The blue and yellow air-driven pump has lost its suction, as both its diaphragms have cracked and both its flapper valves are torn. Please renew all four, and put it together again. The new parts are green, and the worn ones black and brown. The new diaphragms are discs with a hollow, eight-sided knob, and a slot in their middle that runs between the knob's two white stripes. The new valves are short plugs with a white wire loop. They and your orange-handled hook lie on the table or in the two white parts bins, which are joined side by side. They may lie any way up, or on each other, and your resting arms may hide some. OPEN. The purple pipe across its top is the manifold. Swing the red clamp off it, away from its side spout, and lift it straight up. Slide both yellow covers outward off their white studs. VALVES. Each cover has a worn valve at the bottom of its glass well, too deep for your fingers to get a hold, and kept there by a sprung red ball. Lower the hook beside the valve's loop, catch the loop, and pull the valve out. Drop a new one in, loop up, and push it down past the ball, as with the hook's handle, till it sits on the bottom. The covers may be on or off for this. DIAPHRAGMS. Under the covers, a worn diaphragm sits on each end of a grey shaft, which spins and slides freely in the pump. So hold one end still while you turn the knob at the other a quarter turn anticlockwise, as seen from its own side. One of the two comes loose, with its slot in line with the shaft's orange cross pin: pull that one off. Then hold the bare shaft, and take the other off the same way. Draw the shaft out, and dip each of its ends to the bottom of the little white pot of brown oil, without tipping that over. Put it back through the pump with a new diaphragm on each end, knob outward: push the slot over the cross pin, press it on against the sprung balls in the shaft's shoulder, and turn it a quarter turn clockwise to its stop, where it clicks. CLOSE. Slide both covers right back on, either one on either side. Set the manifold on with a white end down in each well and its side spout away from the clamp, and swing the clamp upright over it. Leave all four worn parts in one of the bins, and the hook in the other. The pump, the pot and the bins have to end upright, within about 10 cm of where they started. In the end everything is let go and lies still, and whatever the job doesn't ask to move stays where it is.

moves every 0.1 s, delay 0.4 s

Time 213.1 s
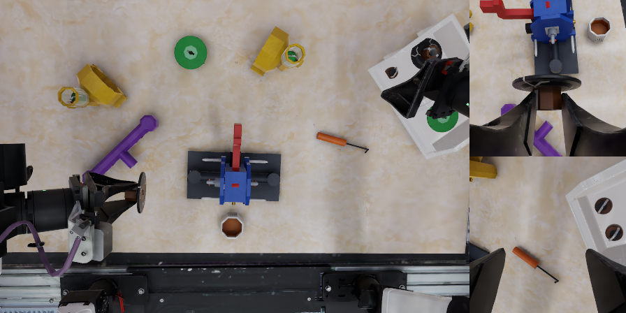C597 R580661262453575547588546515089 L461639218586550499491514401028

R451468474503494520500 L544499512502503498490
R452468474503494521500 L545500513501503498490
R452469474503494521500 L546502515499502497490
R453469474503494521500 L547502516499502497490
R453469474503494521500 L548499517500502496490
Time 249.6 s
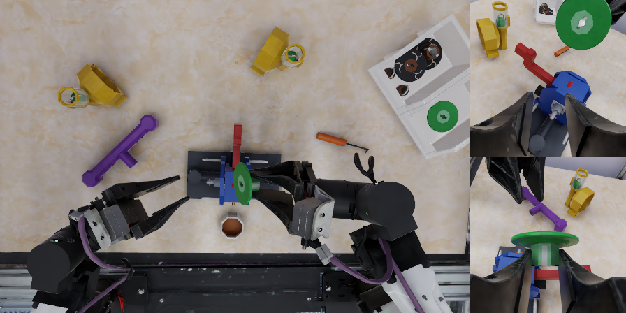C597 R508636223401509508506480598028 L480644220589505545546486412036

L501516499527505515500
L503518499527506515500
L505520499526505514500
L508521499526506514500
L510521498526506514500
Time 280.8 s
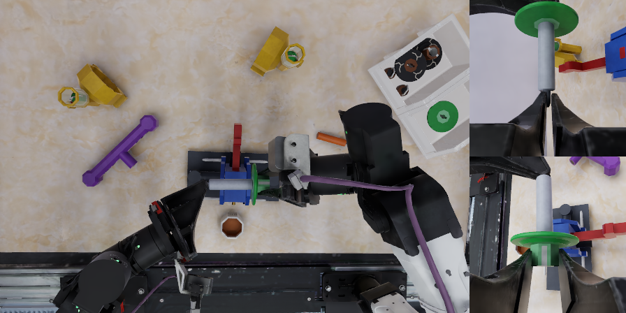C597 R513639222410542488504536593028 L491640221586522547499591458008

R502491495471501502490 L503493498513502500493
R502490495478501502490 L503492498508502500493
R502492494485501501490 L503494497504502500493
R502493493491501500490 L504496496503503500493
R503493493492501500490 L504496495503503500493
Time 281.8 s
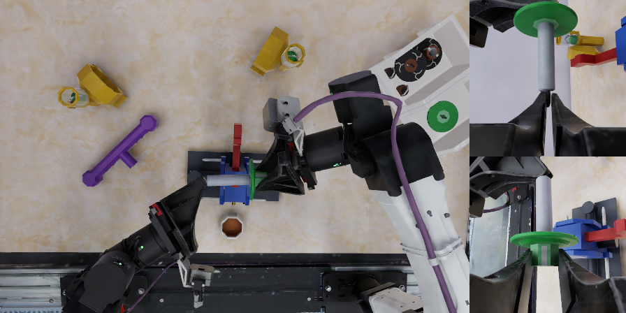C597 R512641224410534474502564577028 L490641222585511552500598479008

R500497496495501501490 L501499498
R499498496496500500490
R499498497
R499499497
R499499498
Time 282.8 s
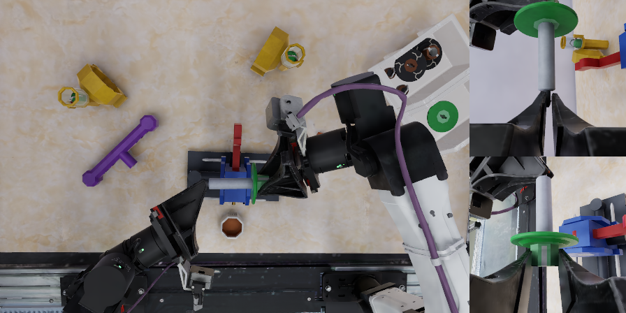C597 R513639222410533473503569572028 L491640221586509551500599483009

R506500500503500501490
R505500501504499501490 L499502501
R505500501504499501490 L498502502
R504500502504500501490 L498502502
R504500502503500501490 L498502502
R504501503504500501490 L497502503
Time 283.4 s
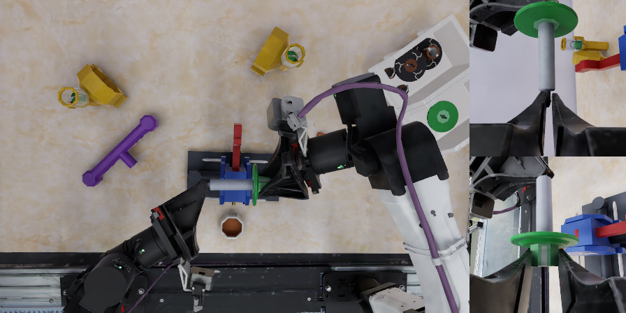C597 R513639222410532472503570571028 L491640221586509550500599483009

R504501503504500500490 L497502503
R503501503503500500490 L498502503
R503502503503500499490 L498503503
R503502503503501499490 L497503503
R503502503 L497503503
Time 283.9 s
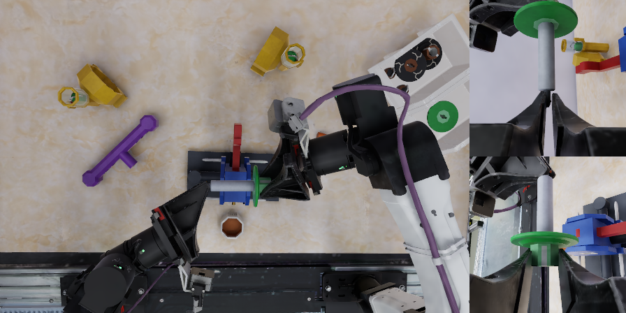C597 R513639221409531472502570572028 L492639220587508549500599484009

R502502503 L497503503
R501502502 L498503503
R501502502 L498503502
R501502502 L498503502
R501502502 L498503502
R502502502 L499502502
R502501501 L499502501
R502500501
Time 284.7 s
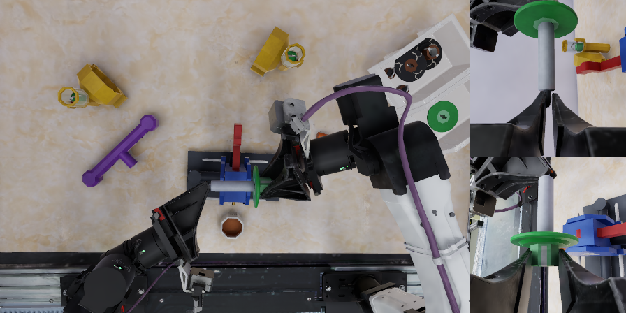C597 R513639221409531472501569572028 L492639220587508549499599484009

R502500501
R502500501
R502500501
hold
hold
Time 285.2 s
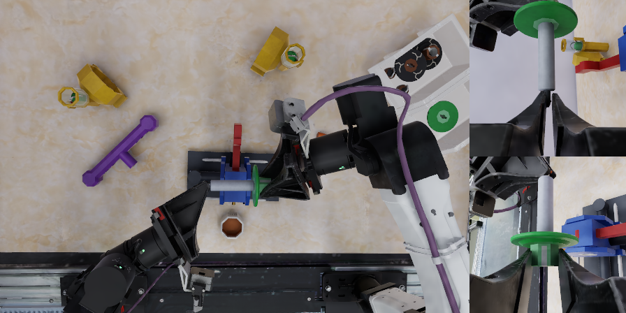C597 R513639221409531472501569572028 L491640220586509550499599484009

hold
hold
hold
hold
hold
L500501500499500500537
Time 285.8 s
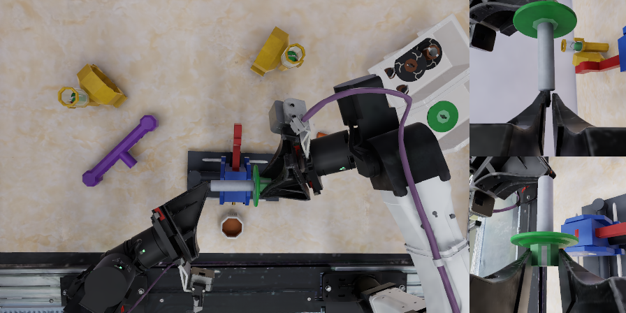C597 R513639221409532472502568573028 L492640220587509549499599484009

L500501500499500500537
L500500500499500500532
R498499500 L500497500
R497498499 L501496500
R497498499 L501495500
R497498499 L501495500
R498498500 L501495500
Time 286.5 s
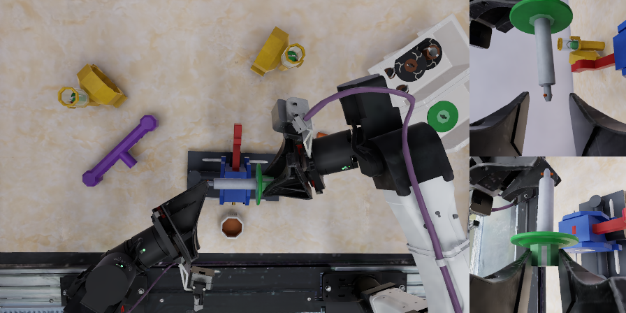C597 R515640222410533473504568573028 L491641220586511550498598482045

R498498500 L501495500
R498499500 L490495501
L481496501
L475496501
L484501496
L490510492498505502500
L492517491497505503500
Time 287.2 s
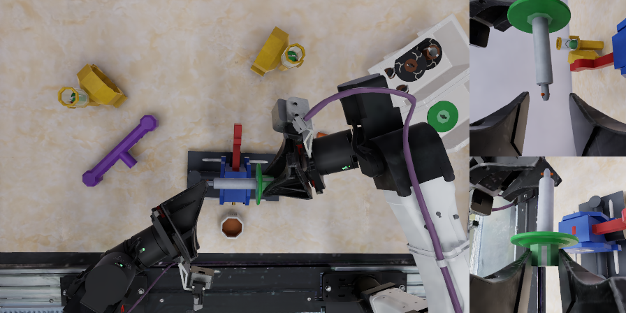C597 R514639222410533473504568573028 L489640222585510552499598482045

L490518492496504503500
L490517493497504503500
L492515492497504503500
L493516493497504503500
L493517492497504503500
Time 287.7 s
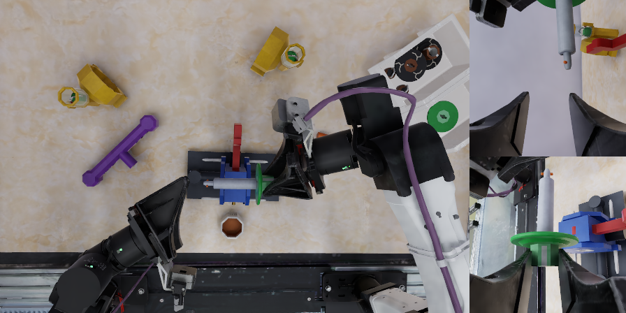C597 R514639222410533473504568573028 L482636223585506553502599485045

L494517493498504503500
L497517493497503503500
L500516493497503503500
L501515492498503503500
L501515493498503503500
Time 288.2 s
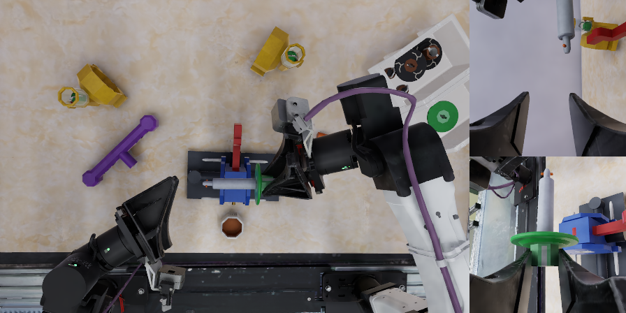C597 R514639222409533473503568574028 L478636223585506552502599484045

L501515493498503503500
L501516494497502503500
L501514495498502502500
L500509497
L500504498
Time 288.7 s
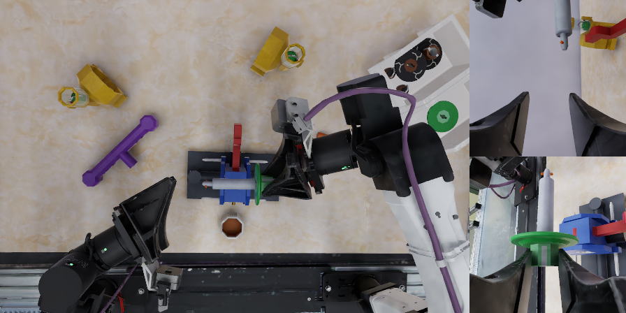C597 R514639222409532473503568574028 L478637223586507551502599484045

L500499500
L500498501
L500498501
L500498501
L500498501
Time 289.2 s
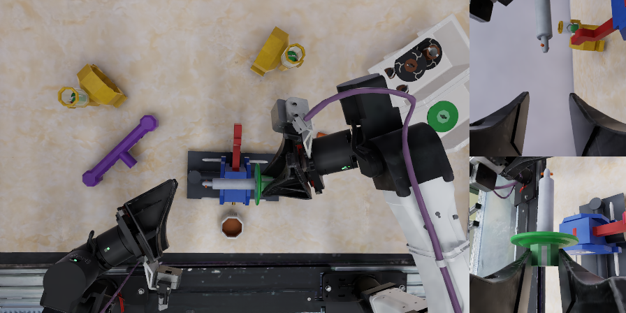C597 R514639222409532473503568574028 L478641221587510549499598482045

L500498501
L500498501
L500498501
L500498501
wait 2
L485502501499499500500
L470505501
L463507500499499501500
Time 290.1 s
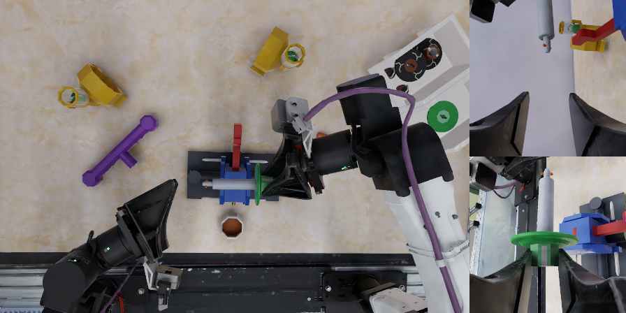C597 R514639222409532473503568573028 L478640221587509549499598483045

L463511494498501501500
L469514490496504502500
L471516489495505501500
L483515489495506501500
L489514488495507500500
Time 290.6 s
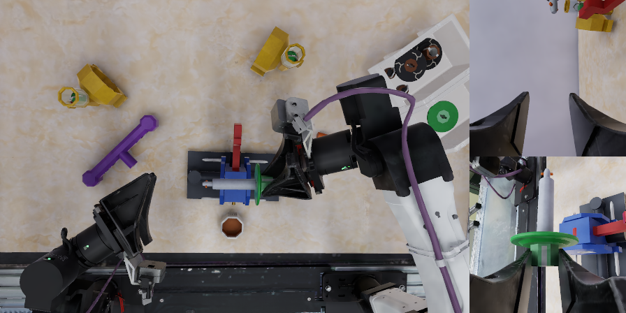C597 R514639222409532473503568573028 L466640224583508556501599485045

L492513489496507500500
L489512491496505500500
L489510493496503500500
L493510493495504499500
L495509494495504499500
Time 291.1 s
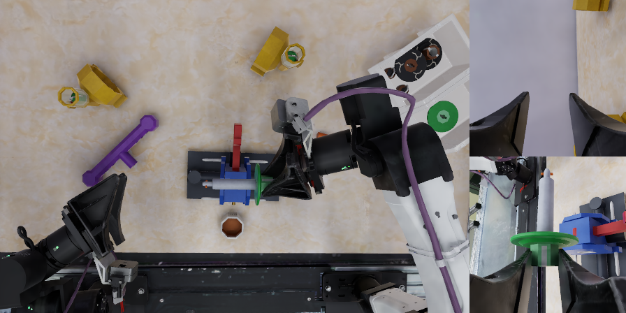C597 R514639222409532473503568573028 L455641223583509555499599485045

L495507495496504499500
L495505496496503499500
L495502496497503499500
L497500497498503499500
L500498497498503499500
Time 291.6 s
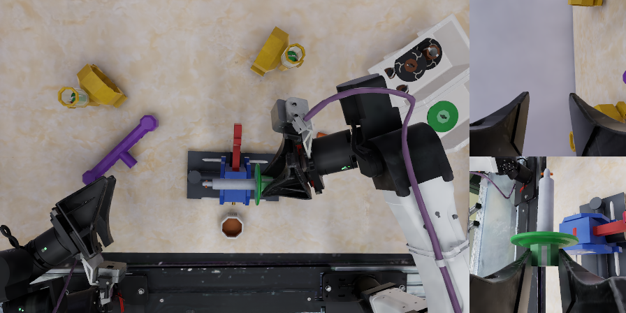C597 R514639222409532473503568573028 L450644222582510556499599484045

L502499497497503498500
L503498497497503498500
L503497498498503498500
L502497498498503499500
L502498498498502499500
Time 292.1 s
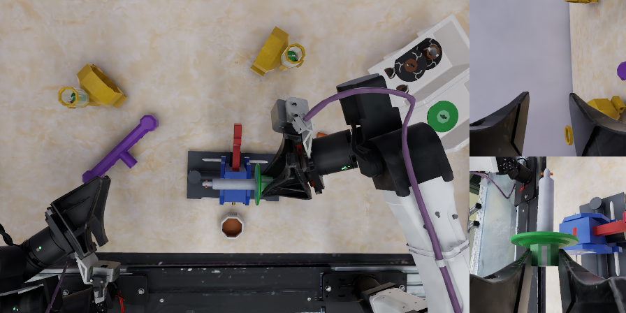C597 R514639222409532473503568573028 L448645222583511555498599484045

L501500498
L501502498
L501502499
hold
hold
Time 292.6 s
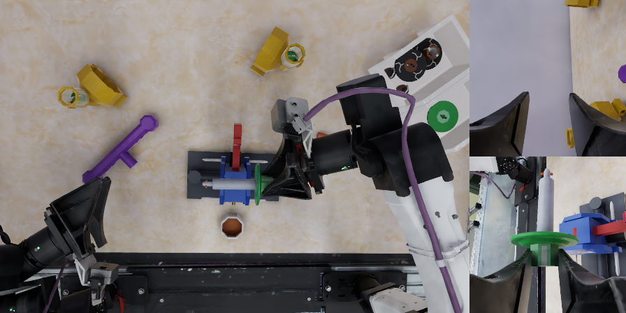C597 R514639222409532473503568573028 L448644222584511553499598482045

hold
R507500489502500492490
R513499478504500485490
R520499468506500477490
R524493462509500473490
R526492462511501471490
R528497463510502469490
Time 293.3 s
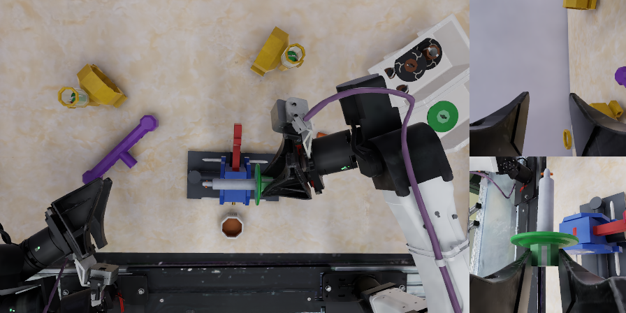C597 R515641221410535473505568573028 L448645221584511553499598481045

R526506466508503468490
R524511469508503467490
R519515472508504467490
R515516475509504467490
R510519479510505467490
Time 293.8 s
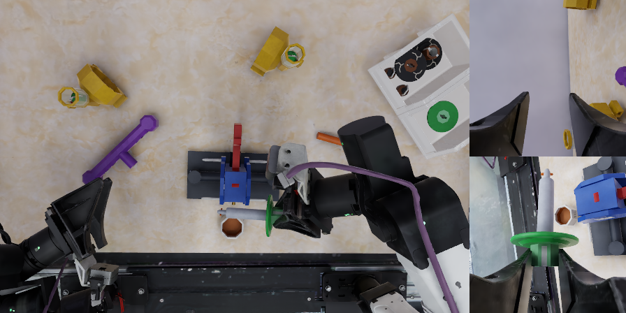C597 R520637206425561476521557580028 L448645221584511553499598482045

R507521482512506468490
R502525486513506468490
R498527489514507469490
R494526494514507471490
R492527500513508474490
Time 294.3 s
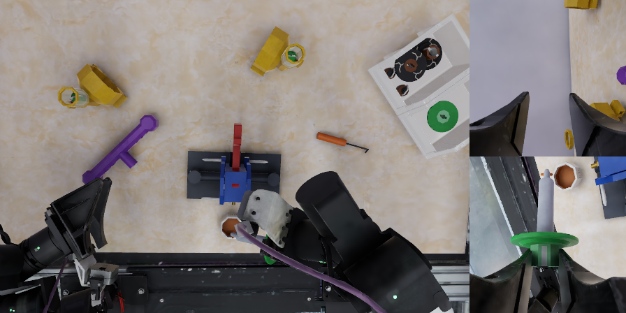C597 R521643192452585478535542584028 L448644221584511553499598482045

R493526505513508477490
R496515511512508484490
R496508512512506488490
R495504512512505491490
R494504511511504491490
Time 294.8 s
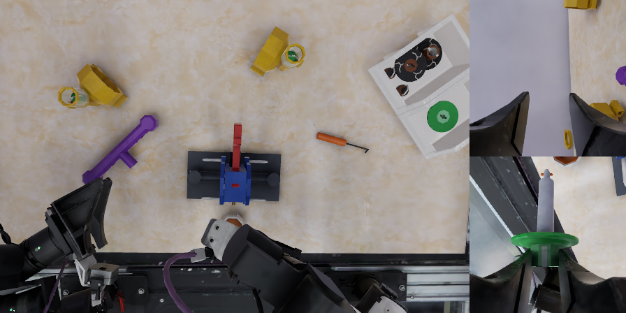C597 R517653183482597483544523587028 L448645221584511553499598482045

R495505508510503491490
R497504509509503491490
R498503509509503491490
R498502509509502492490
R499502509509502492490
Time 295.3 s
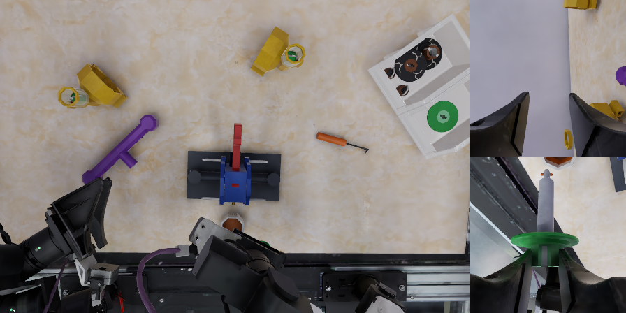C597 R514658181493599489548513586028 L448645221584511553499598482045

R501500509509502494490
R502498511508502495490
R503496512508502496490
R503496512507501497490
R503496512507501497490
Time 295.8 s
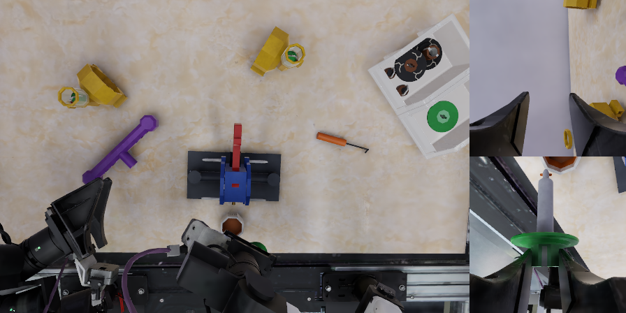C597 R512660180499600491550508586028 L448645221584511553499598482045

R503496512507501497490
R502497511506501497490
R502498508505501498490
R503500505503500498490
R502500502
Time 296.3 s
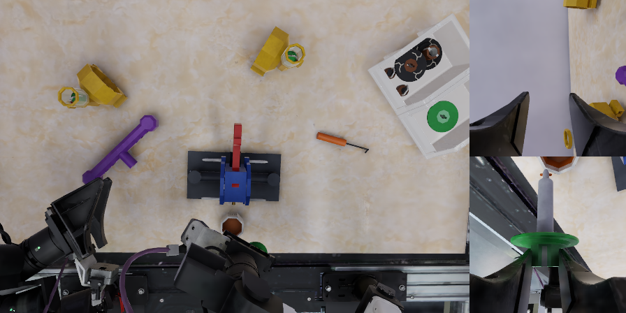C597 R512660181500600493551505586028 L448645221584511553499598482045

hold
hold
hold
hold
R496509500
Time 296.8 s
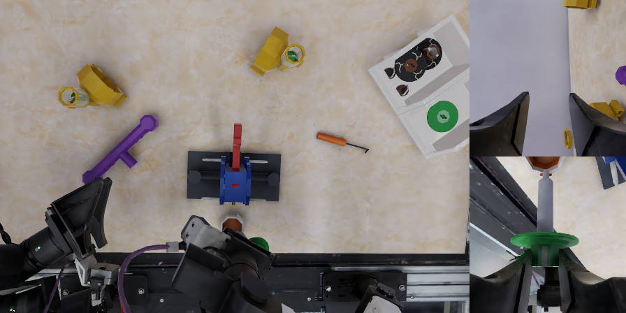C597 R513659183503600498551500586028 L448645221584511553499598482045

R493516501
R493517501
R492521502
R493521502
R493521502
R494517502
R495515502
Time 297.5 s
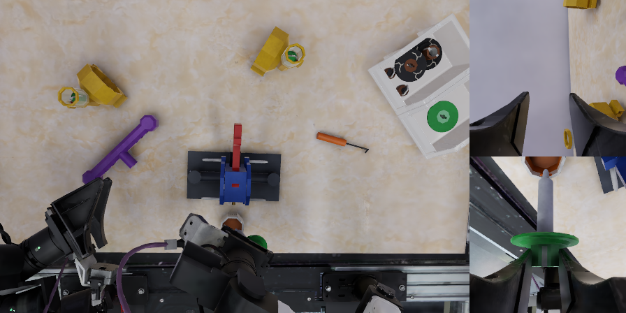C597 R512662184503600498551500586028 L448645221584511553499598482045

R495514502
R496514501
R497516501
R497516501
R497514501
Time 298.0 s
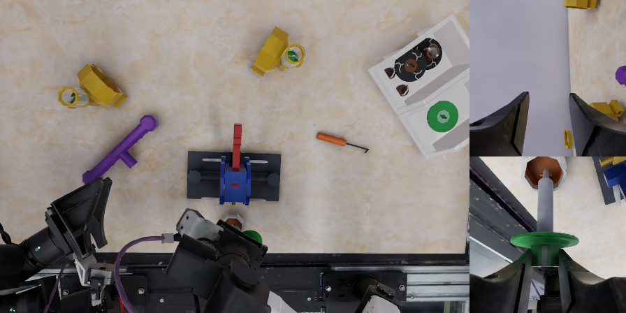C597 R510666185503600498551500586028 L448645221584511553499598482045

R498511501
R499509500
R500507500
R501507499
R501507499
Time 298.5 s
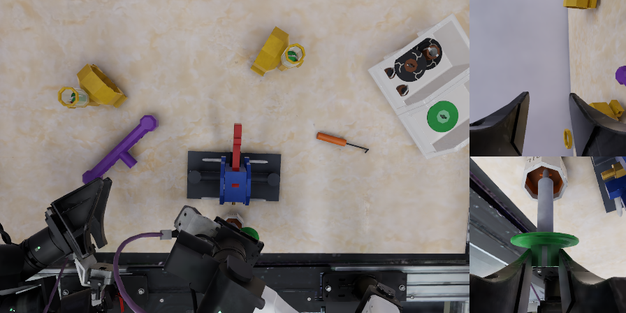C597 R509669185503600498551500586028 L448645221584511553499598482045

R501506499
R500504500
R499502501
R498502501
R497501502
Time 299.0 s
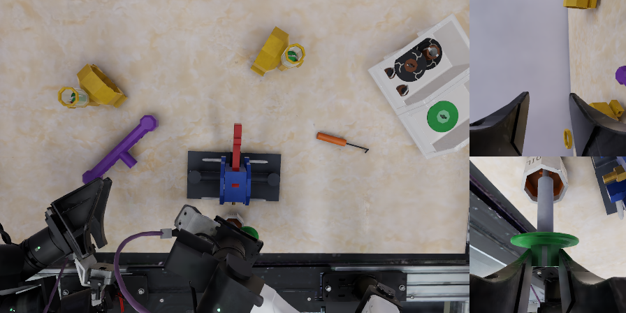C597 R509670185504600498551500586028 L448645221584511553499598482045

R497501502
R497501502
R497501502
R497501502
R497501502
R497501502
R501490500
R504478497
R508467495
R512456493
R523450499502499505490
R538448503504496507490
R543454504504496507490
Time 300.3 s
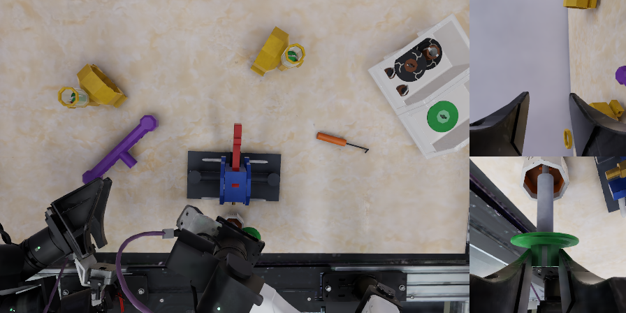C597 R510670185504600497551500586028 L448645221584511553499598482045

R550463508504494507490
R549473511504493507490
R551479514505491507490
R538482509504492506490
R534480510505491508490
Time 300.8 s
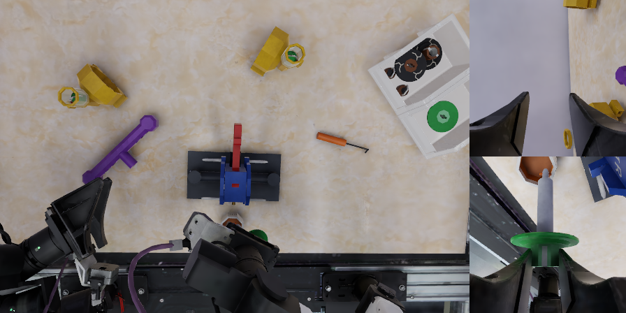C597 R516657188491600504549501587028 L448645221584511553499598482045

R533480510505489510490
R541481512505489511490
R534482508504491509490
R531481508505490510490
R529483507505488511490
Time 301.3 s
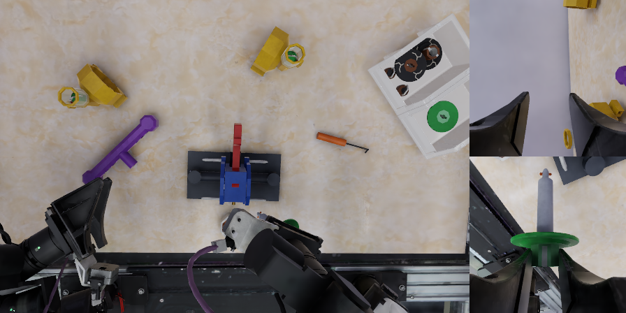C597 R530654194482598509543500590028 L448645221584511553499598482045

R534485509505487512490
R537486513508487516490
R531487513510483519490
R518496511511480522490
R506502510512478523490
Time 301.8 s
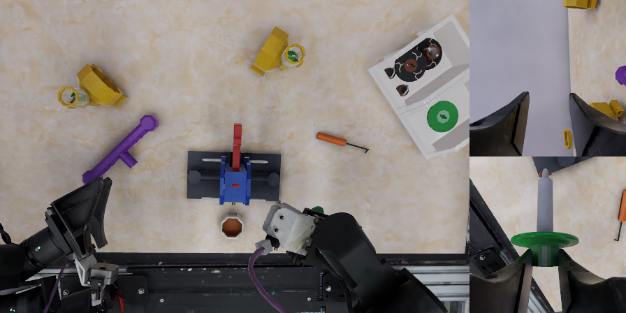C597 R544650203469594515539498592028 L448645221584511553499598482045

R491510507513477524490
R481512506514478526490
R472514506515479527490
R468514507516481528490
R466513508516483527490
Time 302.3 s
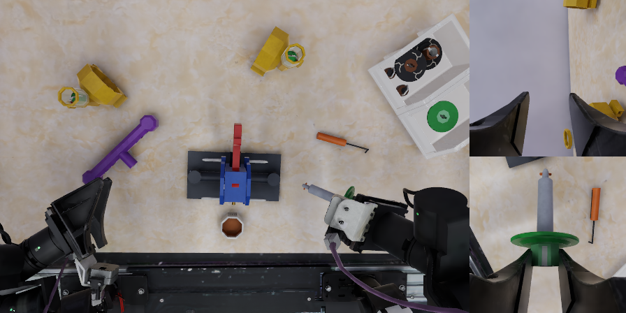C597 R556653210449584520528494596028 L448645221584511553499598482045

R467509508515485525490
R471504509513488523490
R477496507510491518490
R481495505508492515490
R483494503506493514490
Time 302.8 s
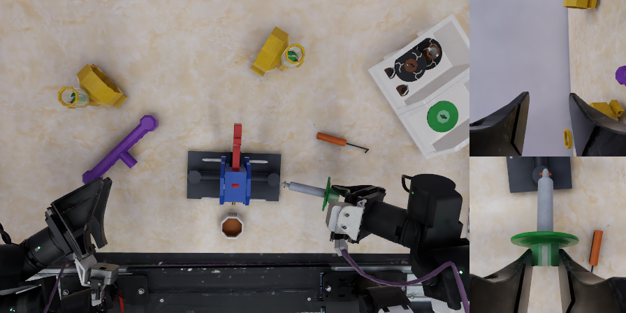C597 R549667212427566518512486598028 L448645221584511553499598482045

R484497500504493513490
R486499498502494512490
R487497497501494511490
R488496498501494511490
R488496497501495511490
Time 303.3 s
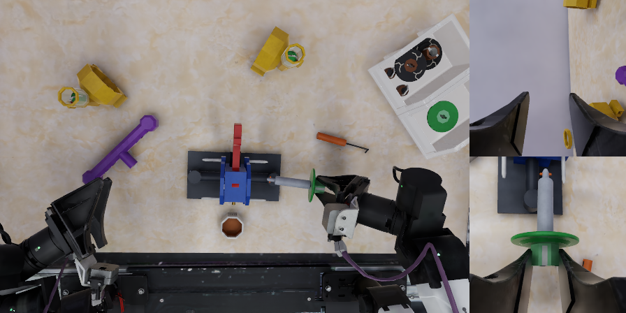C597 R544671215418553519507476597028 L448645221584511553499598482045

R488497496500495510490
R490495495500496509490
R492491496499496508490
R493490494498496507490
R493490493497497506490
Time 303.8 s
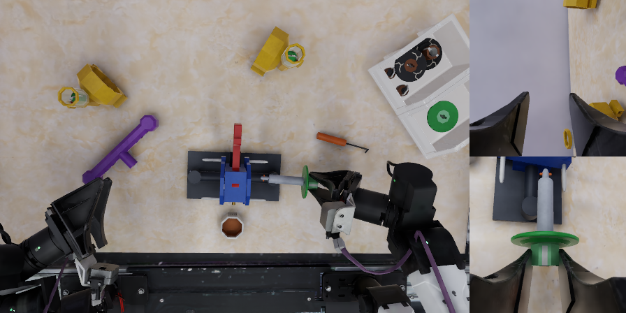C597 R542674216414547518505473596028 L448645221584511553499598482045

R494491493496497506490
R495491493496498505490
R495492493496498505490
R497493495497498503490
R498494497498499502490
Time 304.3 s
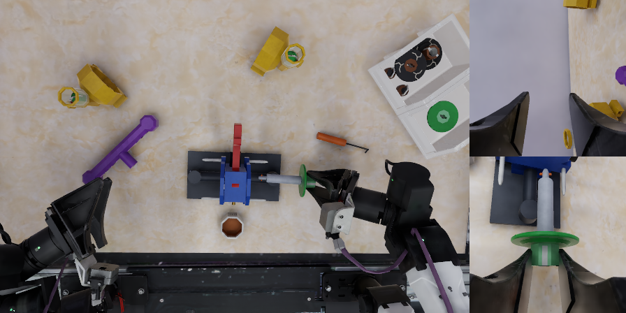C597 R541674217412545518504470595028 L448645221584511553499598482045

R499495500
R500496502
R501497503
R501498502
R501499502
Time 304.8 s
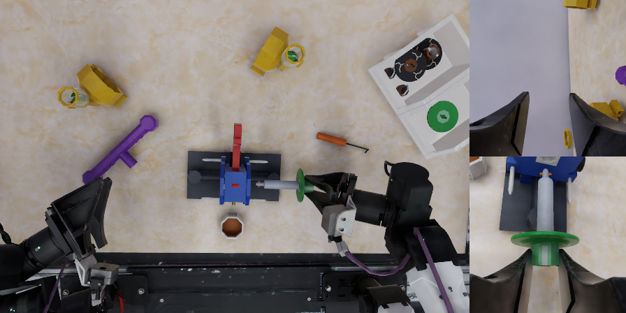C597 R539672214410542514503475597028 L448645221584511553499598482045

hold
hold
R495499501
R490498501
R487498501
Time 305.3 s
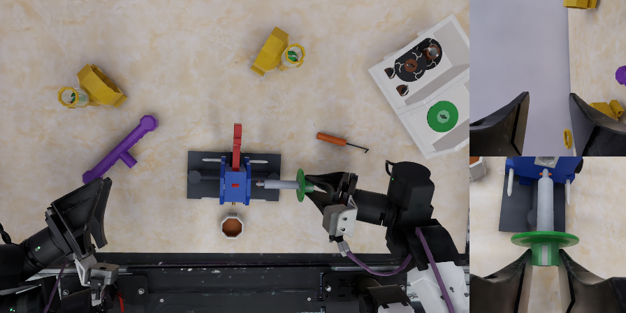C597 R539672215410541514503475597028 L448645221584511553499598482045

R489499500501501499490
R491502500
R492505500500503498490
R491508499500503497490
R490509497499503497490
R488506496
R488503496
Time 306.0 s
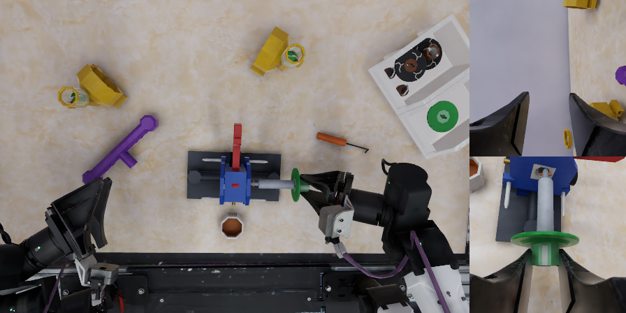C597 R536669216409540515504473596028 L448645221584511553499598482045

R488502498503498500490
R489502498503497501490
R489502498504497501490
R489501498504497501490
R489502498504497501490
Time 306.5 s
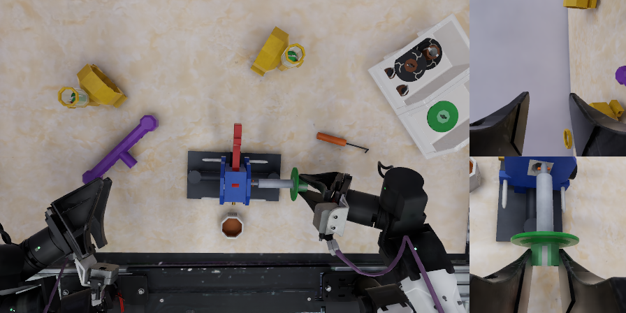C597 R536671215412543518508477597028 L448645221584511553499598482045

R489501498504496501490
R489501498504496501490
R489501498504496501490
R489501498504496501490
R489501498504496501490
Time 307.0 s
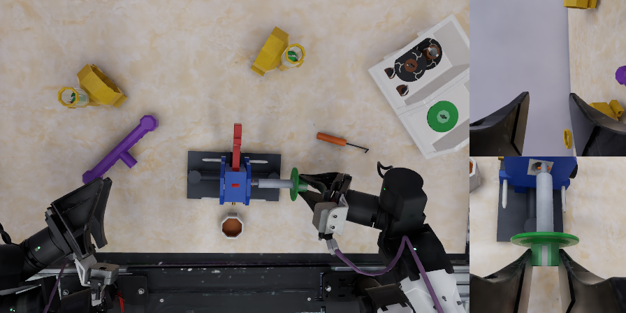C597 R536671215412543518508477597028 L448645221584511553499598482045

R489501498504496501490
R489501498504496501490
R492501498504496501490
R495501498504496501490
R497501498504496501490
R499501498504496501490
R502501497503497501490
R504501497502497501490
R503502497
R502502498
R500502498
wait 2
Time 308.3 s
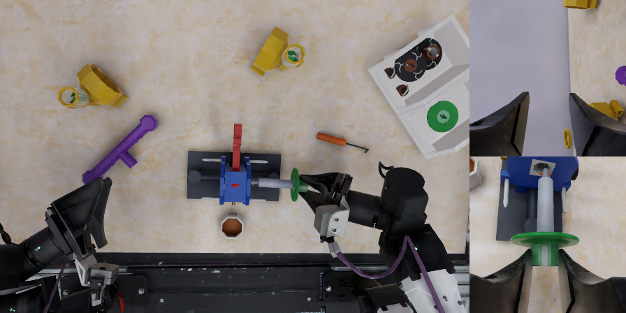C597 R537671215411542517506474596028 L448645221584511553499598482045

hold
hold
R498502500
R496502500
R494502500
